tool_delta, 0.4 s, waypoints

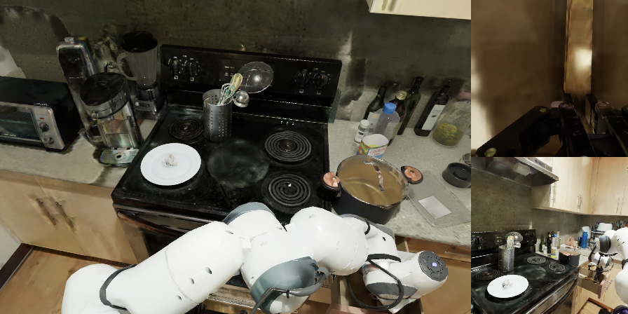R 474 996 389, 3 98 17, 98 1 -20, 17. Camera 877, 0 69 73, 100 -1 0

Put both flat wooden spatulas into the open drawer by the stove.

R499499499500498499484
